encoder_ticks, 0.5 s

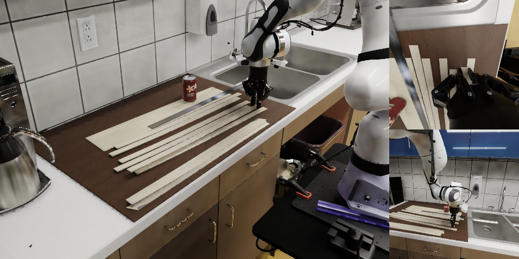R joints -31 27 5 -120 -4 145 -111, 517 -247 217, -2 1 -100, -100 7 3, 23. Camera -171 959 881, 56 -67 -50, -77 -64 0
1694,2355,2110,678,2006,3701,783,23

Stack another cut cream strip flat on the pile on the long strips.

1698,2229,2135,489,2021,3779,799,0
